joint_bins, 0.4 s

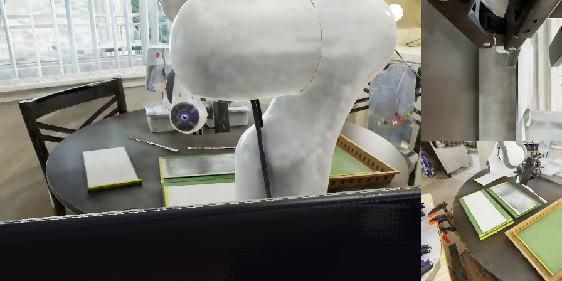R joints 16 50 -12 -100 -156 136 83, 793 3 91, 95 -21 -24, 26 3 97, 36. Camera -407 143 433, 93 -14 -34, -15 -99 0

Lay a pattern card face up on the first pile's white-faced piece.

131 129 126 128 130 128 129 1
